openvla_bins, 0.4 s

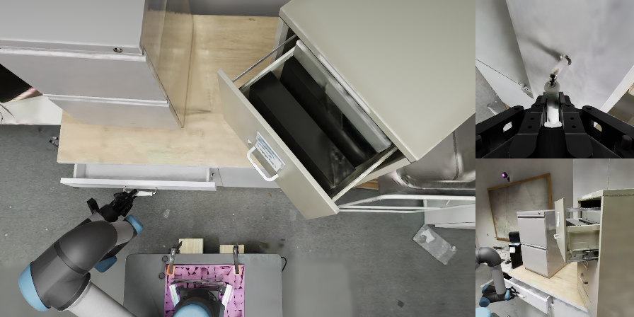R -414 145 1496, 63 -55 54, 1 -70 -72, 12. Camera 1414, 0 -20 -98

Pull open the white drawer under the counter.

127 146 124 128 128 128 1
